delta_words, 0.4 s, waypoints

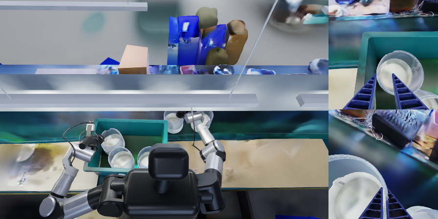R 146 1245 844, -30 68 67, 84 -14 52, 7. L -415 1132 566, 0 67 74, 100 0 1, 32. Camera 1416, 1 82 57, 100 -2 0

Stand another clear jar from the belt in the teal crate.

R left 3 up 110 away 6 tipaway 1 close 7 L right 0 tipaway 0
